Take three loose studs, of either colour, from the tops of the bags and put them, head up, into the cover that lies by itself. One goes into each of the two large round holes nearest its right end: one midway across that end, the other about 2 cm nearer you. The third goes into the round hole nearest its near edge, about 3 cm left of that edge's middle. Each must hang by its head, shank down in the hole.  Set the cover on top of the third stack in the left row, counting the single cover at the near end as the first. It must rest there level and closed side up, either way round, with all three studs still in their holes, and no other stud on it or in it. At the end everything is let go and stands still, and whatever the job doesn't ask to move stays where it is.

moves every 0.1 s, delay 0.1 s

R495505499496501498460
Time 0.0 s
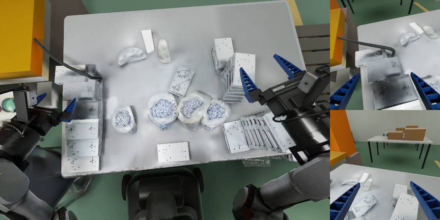C579 R562600304464523590593501537101e570629199 L407636289512559580599502484101e417627183

R491510499492502497460
R482514499489502495460e518494504
R479519500486502494460e525491508
R476525500484499492460
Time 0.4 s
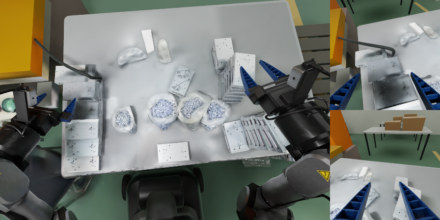C579 R557607304469540586595502532041e574626202 L407636289512559580599502484101e417627183

R476524502484499492469
R475524505484498493485e538474528
R476527506484497493495e549462530
R480530507483496491500
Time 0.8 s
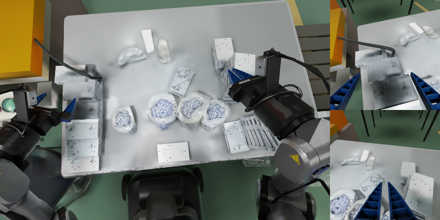C579 R547618305473562573594502533011e585618212 L407636289512559580599502484101e417627183

R480529508484495491500
R488515506491497495500
R489516506491497495500e508475524
R483525506486497494500e503469533
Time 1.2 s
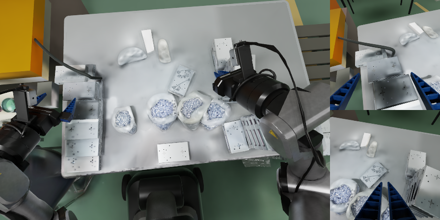C579 R540628307475577559593502538010e592606224 L407636289512559580599502484101e417627183

R488517506491497494500
R486515504491499494500
R480522502487501494500e487473533
R484515503491500495500
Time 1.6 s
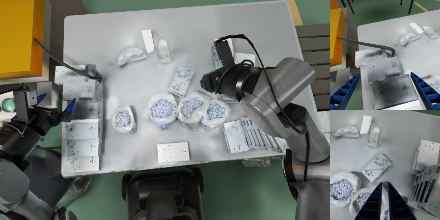C579 R533637308480588543592502539010e590597235 L407636289512559580599502484101e417627183

R484513501491502495500
R477519496487505494500e476475530
R480514497491502495500
R481511497492504496500
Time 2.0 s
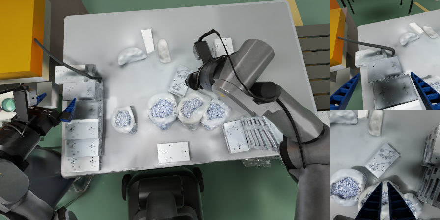C579 R526644307488594531594500535010e582589246 L407636289512559580599502484101e417627183

R475516491489508496500
R479511494492505496500
R480509493493507497500
R476512488490511497500e468485514
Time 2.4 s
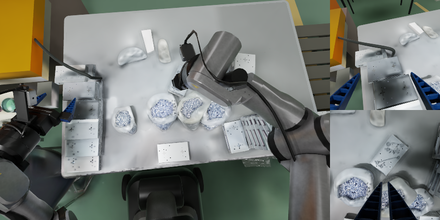C579 R518649304495598519597501523010e571584252 L407636289512559580599502484101e417627183

R481508490493506497500e476485511
R482507493494507498500
R477513488490512498500
R480510489493507499500
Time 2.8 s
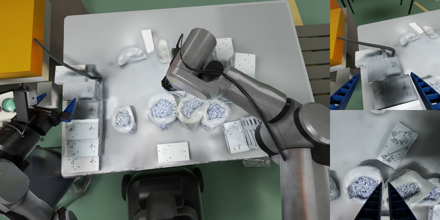C579 R508654298499600505600501510010e561580256 L407636289512559580599502484101e417627183

R484509492494506499500
R484511491492509499500e474493503
R483511490492508499500e473492502
R489509497495507499500
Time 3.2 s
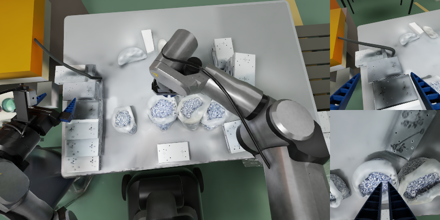C579 R502658294500600495600500500010e550580257 L407636289512559580599502484101e417627183

R491509497496506500500
R492509496496504500500
R493507497496503500500e486494500
R495504498498503500500e491492501
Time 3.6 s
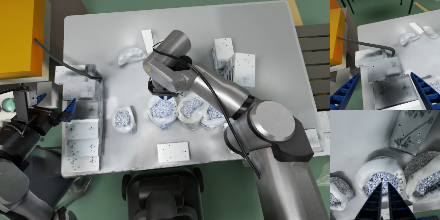C579 R498662292498599487600501492010e543580256 L407636289512559580599502484101e417627183

R501503503500502499500
R499505500498502500500
R498506499498502500500
R497506499498502500500
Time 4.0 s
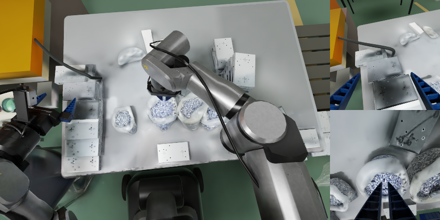C579 R498664292499599486599500490010e539579256 L407636289512559580599502484101e417627183

R498505499
R499502499e497495501
Re499494501
R504499504
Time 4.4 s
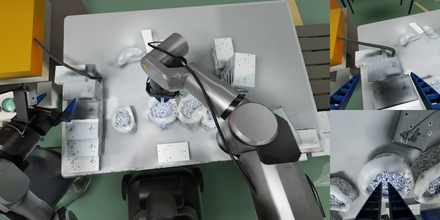C579 R497665291498599484599500489010e537579256 L407636289512559580599502484101e417627183

hold
hold
hold
hold
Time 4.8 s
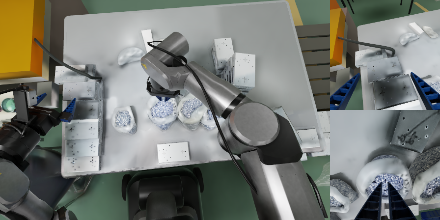C579 R497665292499599485599500489010e537578256 L407636289512559580599502484101e417627183

hold
hold
hold
R499502499500502500500
R499505498
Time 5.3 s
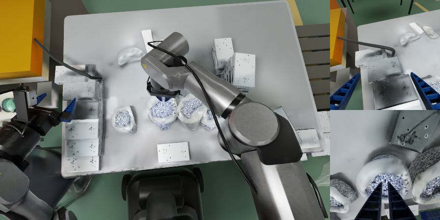C579 R497665292498599485599500487010e537578256 L407636289512559580599502484101e417627183

R500506496499502500500
R501505496
R500505497
R500506497500501500500e502497501
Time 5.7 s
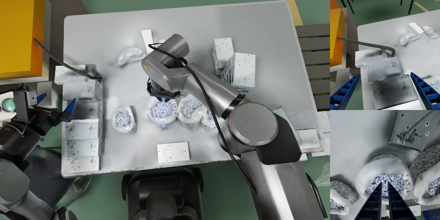C579 R497667291498599484599500486010e537579256 L407636289512559580599502484101e417627183

R500507497e503496501
R504504501
R502504500500501500500
R500505499
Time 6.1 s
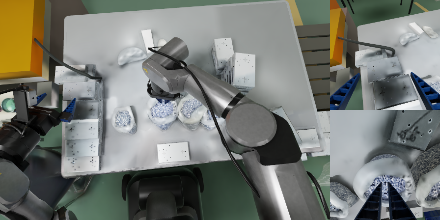C579 R497669291498599485599500485010e537579256 L407636289512559580599502484101e417627183

R501506498
R501506499
R500506499
R500505498e499496501
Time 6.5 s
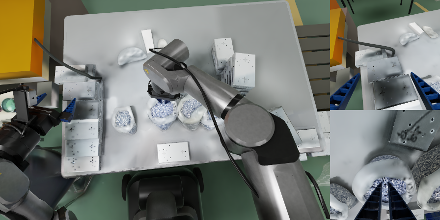C579 R497671290497599484599500484010e537579256 L407636289512559580599502484101e417627183

R500504498e500495501
R504501501
R501501499
hold
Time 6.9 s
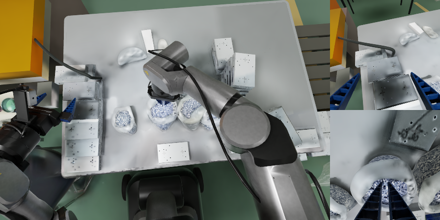C579 R497672290497599484599500484010e536579256 L407636289512559580599502484101e417627183

R500501499
R500502499
R501502498
R501502498
R500500500
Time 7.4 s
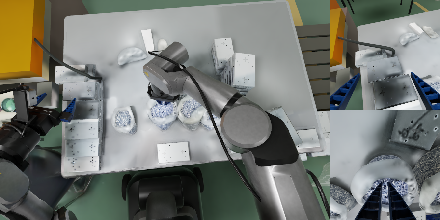C579 R497672290497599485599500484010e537579256 L407636289512559580599502484101e417627183

hold
hold
hold
hold
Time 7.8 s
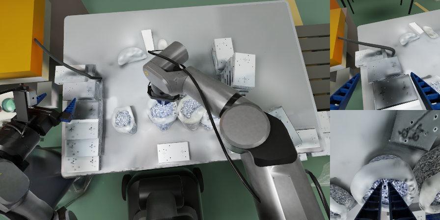C579 R497672290497599484599500484010e536579256 L407636289512559580599502484101e417627183

R500500498
R499499497
R500500497
R500501499
R501501501501501500490
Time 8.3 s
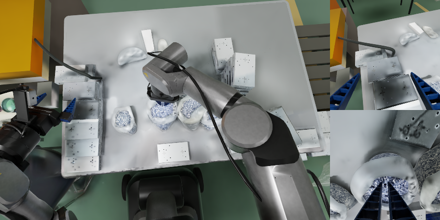C579 R496672289497599484599500484010e537578256 L407636289512559580599502484101e417627183

R501501501501501500490
R502501500
hold
hold
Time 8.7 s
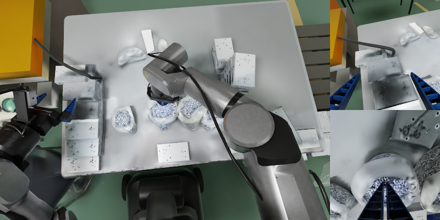C579 R496672289497599485599500483004e539577256 L407636289512559580599502484101e417627183

R502489500502496500497
R502478499503492499497
R500472499506487500497e514468507
R499472497507483500497e515466506
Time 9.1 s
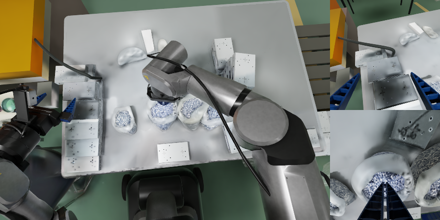C579 R497666288498599489600501494004e543572258 L407636289512559580599502484101e417627183

R503476497507482500497
R500480496507481501497
R501484495507481501497
R500486495507481502497
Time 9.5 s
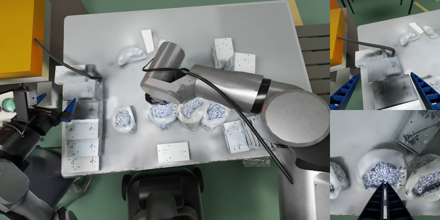C579 R498658287500600499598500521004e549562259 L407636289512559580599502484101e417627183

R501489494507481502497
R501490493506481503497
R500491493505481503497
R501492494506482503497
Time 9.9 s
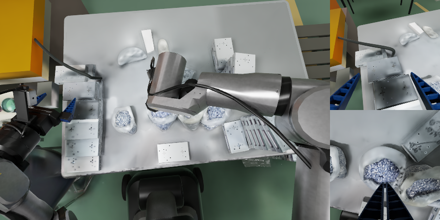C579 R498654284496600508588500547004e556557259 L407636289512559580599502484101e417627183

R501494493506482504497
R501494492505481504497
R501495493504482504497
R501496493504482505497e523503496
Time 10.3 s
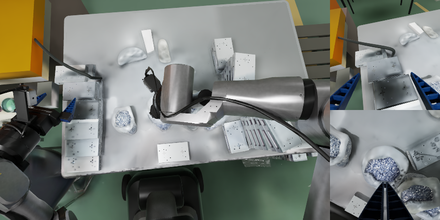C579 R498652282487598513572500569004e563554258 L407636289512559580599502484101e417627183

R502497492504482506497e525505495
R500498490503482506497
R500497491503482506497
R501497492503482506497
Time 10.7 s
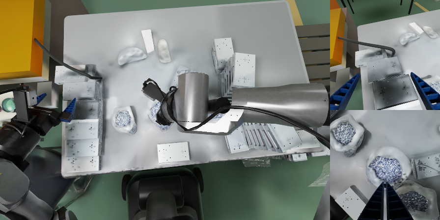C579 R499651279476596514550500586004e572555255 L407636289512559580599502484101e417627183

R502498491502482506497
R501499490502483507497
R501499490502483508497e524510491
R502499489501483508497e523511490
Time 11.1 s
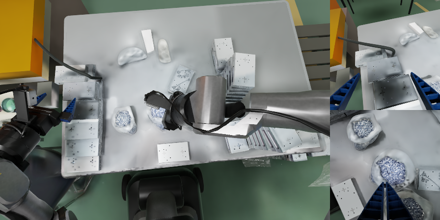C579 R499650276464593510524499597004e581556252 L407636289512559580599502484101e417627183

R501500488500484508497
R501500487500484508497
R502501486500484509497
R502502486499484510497
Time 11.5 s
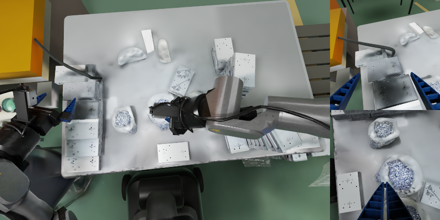C579 R500650270451587499498500600004e588561248 L407636289512559580599502484101e417627183

R503504484498486510497
R502505483498488511497
R503507479497489511497
R503509477496491511497
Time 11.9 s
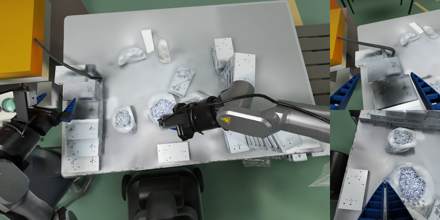C579 R500652262440579486476499597004e595568243 L407636289512559580599502484101e417627183

R503513472496496512497
R503515469496500512497e520529475
R504518464495503512497
R502519464495507513497
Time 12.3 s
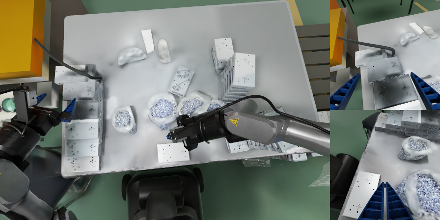C579 R501658251428566481473498596004e601578234 L407636289512559580599502484101e417627183

R503522464495509512497
R503523464496509511497
R503524467496508510497
R501523470496507509497
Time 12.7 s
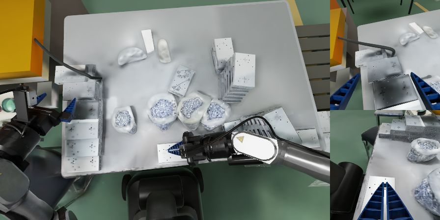C579 R502667237416552487483498599004e607589221 L407636289512559580599502484101e417627183

R501522481497506506497
R501521487497505504497
R500512496499503502497
R500504499
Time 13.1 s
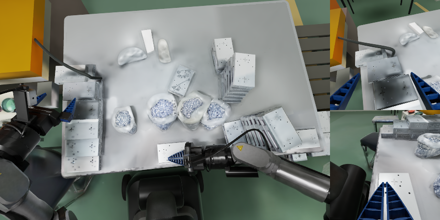C579 R502675231412547491489500599004e607597211 L407636289512559580599502484101e417627183

R499499502
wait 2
R498501499
R497503497
R498503497
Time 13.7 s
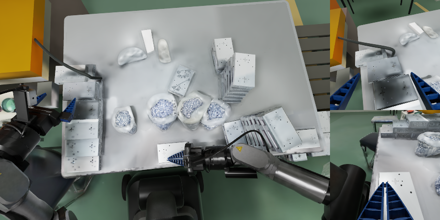C579 R502675231412547491490500599004e607598210 L407636289512559580599502484101e417627183

R498503497
R498504496
R498503496
R499502498
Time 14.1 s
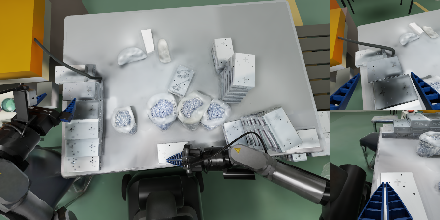C579 R501676230412547491490500599004e606599210 L407636289512559580599502484101e417627183

R499502500
R499502500
R499502499
R499502499
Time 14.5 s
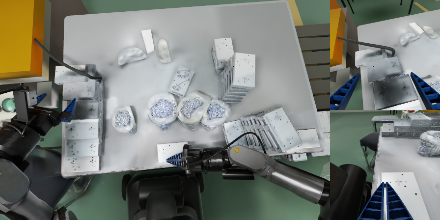C579 R501677229412546491490500599004e606600210 L407636289512559580599502484101e417627183

hold
R499502500
R499502500
R499501500500500502497
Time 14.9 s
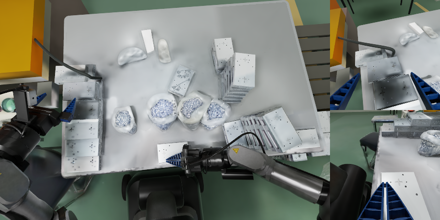C579 R500677229412546491490500599004e605601209 L407636289512559580599502484101e417627183

R499501500500500504497
R500501500499500506497
R501501500498500508497
R501502501498501508497
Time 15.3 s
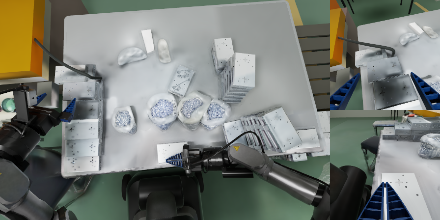C579 R500677229408539490489499599004e604605206 L407636289512559580599502484101e417627183

R501503501499501507497
R501502500499500506497
R501501501499501504497
hold
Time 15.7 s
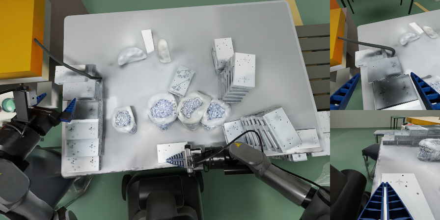C579 R500678229405530490489500599004e601609204 L407636289512559580599502484101e417627183

hold
hold
hold
R500501500500500500514
R500501500500500500507
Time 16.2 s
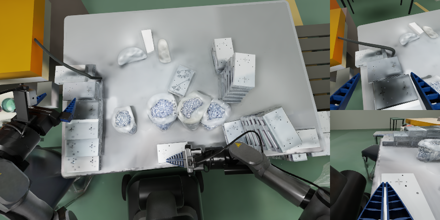C579 R500678230405530490490500599006e601609203 L407636289512559580599502484101e417627183

hold
hold
hold
hold
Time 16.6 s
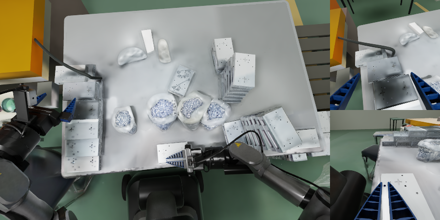C579 R500678229405530490490500599011e602607204 L407636289512559580599502484101e417627183

hold
R501490502500499496500
R501480504501498493500
R499474511503493491500
R497475515503490489500
R497479523504488488500
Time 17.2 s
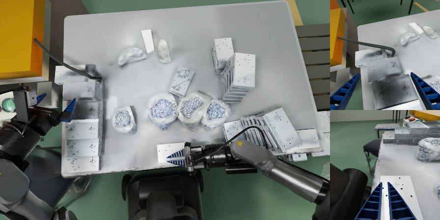C579 R501671233411544484483501599011e604599213 L407636289512559580599502484101e417627183

R497483524504486488500
R495487527506488487500
R494489529507490486500
R493489528507494485500
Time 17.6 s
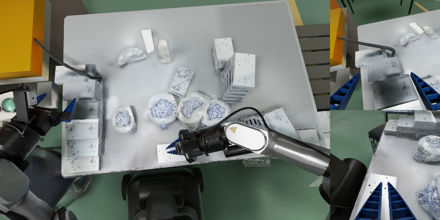C579 R501667243426562475469501595011e600588231 L407636289512559580599502484101e417627183

R491489529507496484500e479478532
R489489527507498484500e477480528
R487488526507500485500
R489490523507501484500
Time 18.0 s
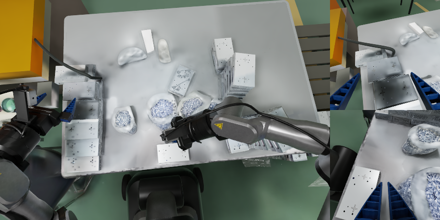C579 R498665256443580481469501595011e591580244 L407636289512559580599502484101e417627183

R489491524506502484500
R488491523506503484500
R489492524506504484500
R490492522505504484500e461491517
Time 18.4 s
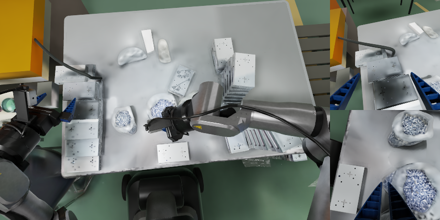C579 R495663266464593490476501597011e577573253 L407636289512559580599502484101e417627183

R490494523504505484500e458494514
R488495522504505484500
R489496521504505484500
R491499519503505484500
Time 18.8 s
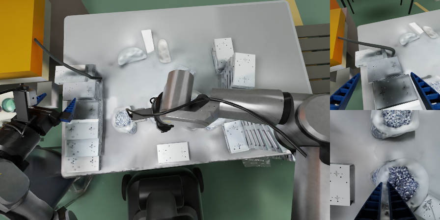C579 R492662275487599498484500599011e560570258 L407636289512559580599502484101e417627183

R493501516502504486500
R494500510501502490500
R496502506501502492500
R497504505501502493500
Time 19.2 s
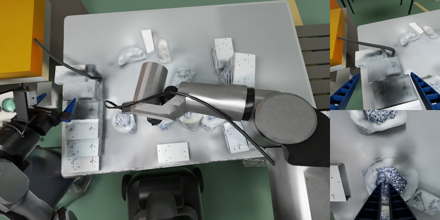C579 R490662281503600500489500599011e544570258 L407636289512559580599502484101e417627183

R497504504501501493500
R498503503500501495500e479495496
R498503500500501496500e482494497
R500503503501500496500
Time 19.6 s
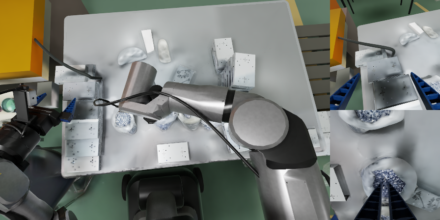C579 R490664283511599501491500600011e536570257 L407636289512559580599502484101e417627183

R498505500500500496500
R499505499500500497500
R499503497
R501501497
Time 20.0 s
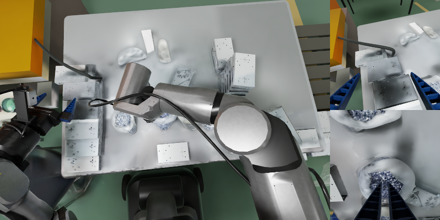C579 R489666283515599502491500600011e532570256 L407636289512559580599502484101e417627183

R500501497
R500501497e497497499
R500500498
hold
R499500498
